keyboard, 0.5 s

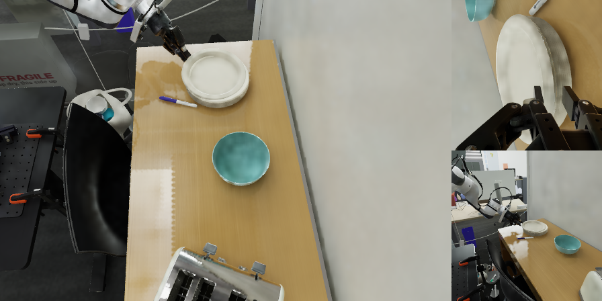R -137 865 823, 63 49 -60, -38 87 31, 30. Camera 930, 1 89 46, 100 -1 0

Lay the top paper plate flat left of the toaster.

> f1 w1 x1
